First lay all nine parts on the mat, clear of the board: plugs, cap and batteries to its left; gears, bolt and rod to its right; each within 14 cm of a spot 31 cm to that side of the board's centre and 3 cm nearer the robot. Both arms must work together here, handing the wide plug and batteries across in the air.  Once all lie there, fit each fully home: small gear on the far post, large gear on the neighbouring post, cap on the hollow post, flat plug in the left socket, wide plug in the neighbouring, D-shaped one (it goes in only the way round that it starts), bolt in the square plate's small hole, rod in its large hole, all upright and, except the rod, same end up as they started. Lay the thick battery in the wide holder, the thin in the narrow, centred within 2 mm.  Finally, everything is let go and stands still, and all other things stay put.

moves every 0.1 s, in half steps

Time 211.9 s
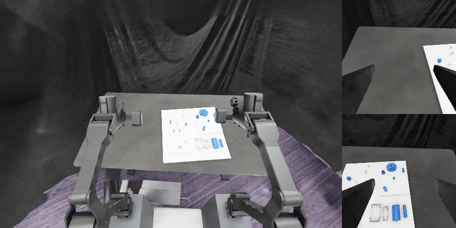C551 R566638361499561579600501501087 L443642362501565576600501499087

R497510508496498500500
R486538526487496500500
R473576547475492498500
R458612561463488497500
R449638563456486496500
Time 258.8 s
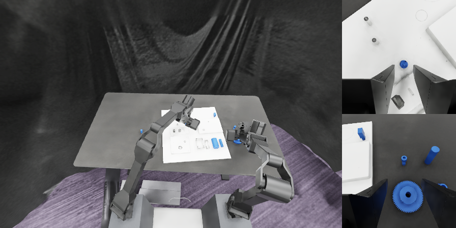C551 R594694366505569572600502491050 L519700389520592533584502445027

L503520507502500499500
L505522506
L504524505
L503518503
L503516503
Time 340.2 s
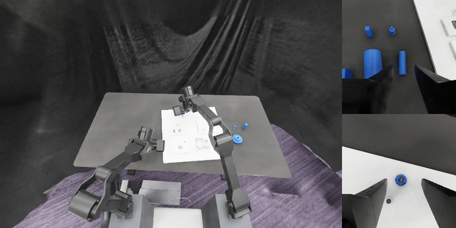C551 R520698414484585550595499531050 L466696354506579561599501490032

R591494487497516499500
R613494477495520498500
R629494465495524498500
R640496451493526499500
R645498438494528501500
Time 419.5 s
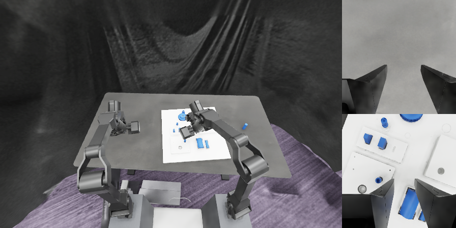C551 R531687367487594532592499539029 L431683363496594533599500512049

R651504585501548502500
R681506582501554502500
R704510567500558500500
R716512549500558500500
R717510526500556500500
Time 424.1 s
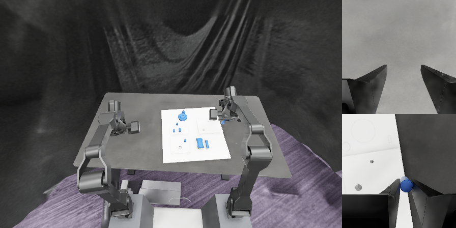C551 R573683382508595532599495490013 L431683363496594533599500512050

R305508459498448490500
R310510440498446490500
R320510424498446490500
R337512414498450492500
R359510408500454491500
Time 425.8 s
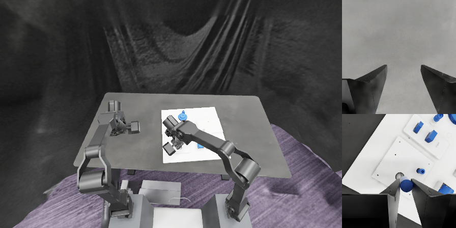C551 R507688349497595532578482560013 L431683363496594533599500512050

R500518500
R500520500
R502520499
R502518499
R500518500
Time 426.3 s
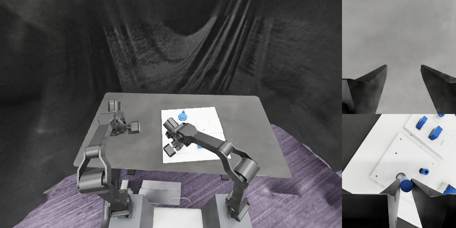C551 R507693349497595532578482560013 L431683363496594533599500512050

R500518500
R502518499
R502512499
R500510500
R500510500
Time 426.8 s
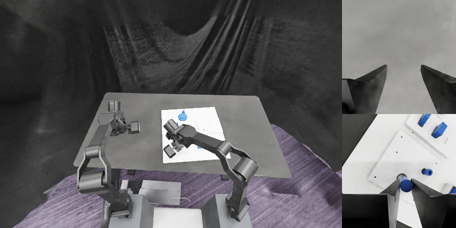C551 R508696349497595532578482560013 L431683363496594533599500512050

R499510498
R500506500
R500504500
R497504499
R496504495
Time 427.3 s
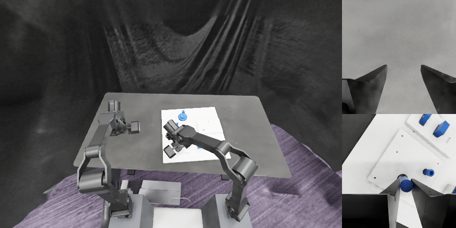C551 R508697349497595532578482560013 L431683363496594533599500512050

R494502496
R495502498
R497502497499500503500
R499504498498500510500
R502504499497500517500
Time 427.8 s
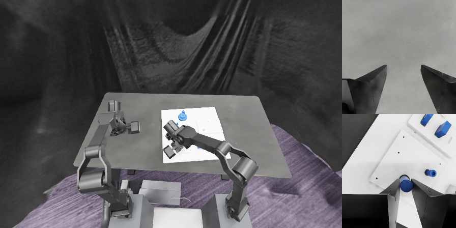C551 R507697349493594532579485559013 L431683363496594533599500512050

R504504500495498518500
R506502499495498518500
R504502500496498511500
R504504500497500508500
R504506500497500508500
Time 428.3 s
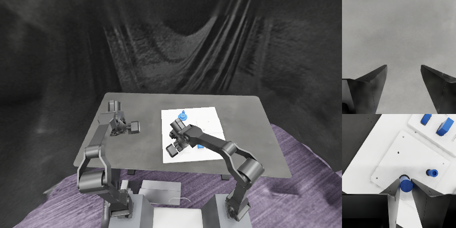C551 R508698349483594529580496560013 L431683363496594533599500512050

R503508501499500507500
R502510499
R503508501
R502506499
hold
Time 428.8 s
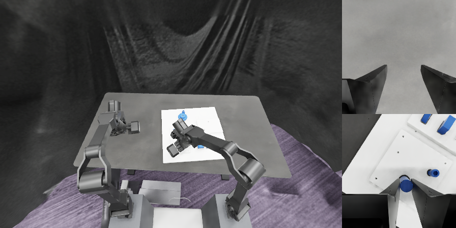C551 R508699349479593529580500560013 L431683363496594533599500512050

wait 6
R502500499
R502498499
R500498500499498498521
R501498497499498498521
R500478500500500500513
R501462497
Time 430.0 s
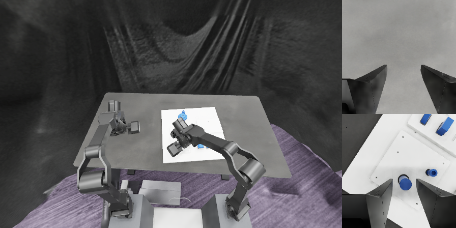C551 R509698349480594528580499560034 L431683363496594533599500512050

R506450499500500500516
R513448499500500500516
R509468500500500500508
R504490500
hold
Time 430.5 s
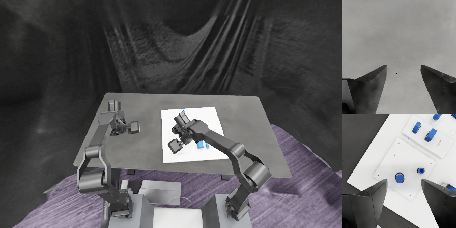C551 R510688350480594529581499559050 L431683363496594533599500512050

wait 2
R506500504500502500500
R528498518500510500500
R560496536500520500500
R593492550500530500500
R620488555500538500500
R640488552500546500500
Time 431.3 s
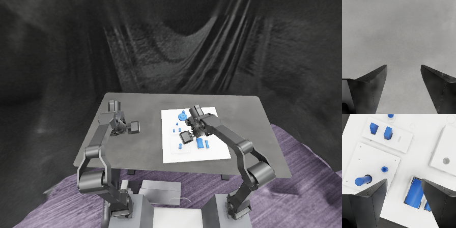C551 R531687360487594532592499539050 L431683363496594533599500512050

R657488545500550500500
R669486533500552500500
R673486518500552500500
R667486501500550500500
R655488489500548500500
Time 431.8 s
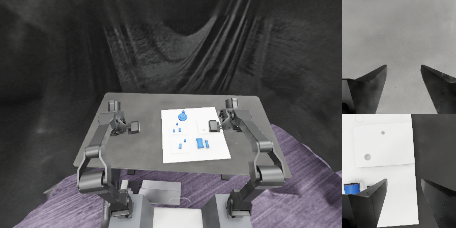C551 R572683365502594535600499496050 L431683363496594533599500512050

R638488479500542500500
R614490475500534500500
R584492477500526500500
R548496485500516500500
R520496495500506500500
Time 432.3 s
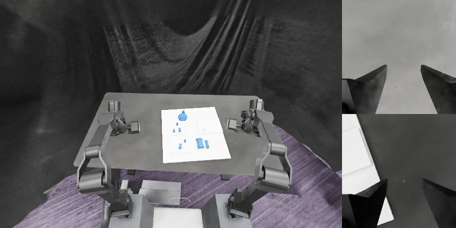C551 R593682360510594533596499472050 L431683363496594533599500512050

R504498498
hold
hold
hold
hold
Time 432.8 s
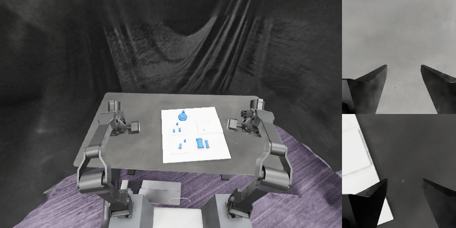C551 R594681360510594533596499472050 L431683363496594533599500512050

hold
hold
hold
hold
hold
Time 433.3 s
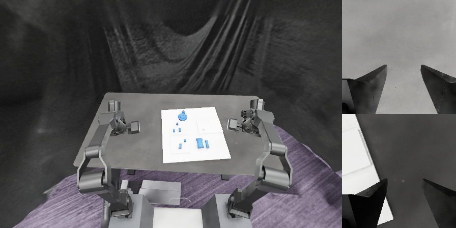C551 R594681360510594533596499472050 L431683363496594533599500512050

hold
hold
hold
hold
hold
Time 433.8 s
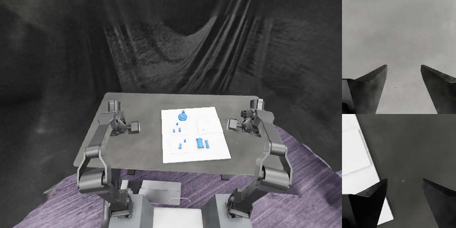C551 R594681360510594533596499472050 L431683363496594533599500512050

done
